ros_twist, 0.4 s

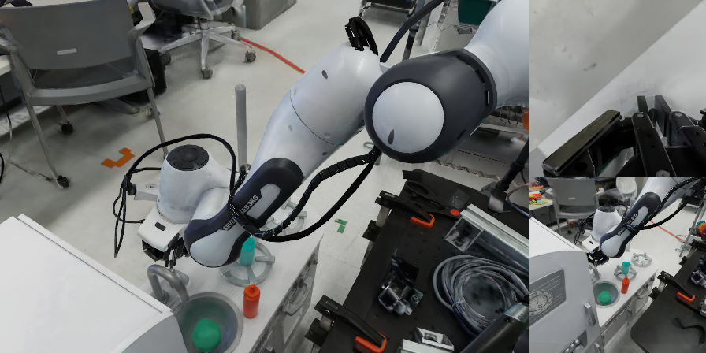R 735 127 61, 25 10 -96, -59 -77 -23, 13. Camera 264 426 808, 41 -60 -68, -82 -57 0

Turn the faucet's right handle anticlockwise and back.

twist: {linear: {x: 0.001, y: 0.001, z: 0.001}, angular: {x: 0.00, y: 0.00, z: 0.03}}
gripper: {position: 0.013}
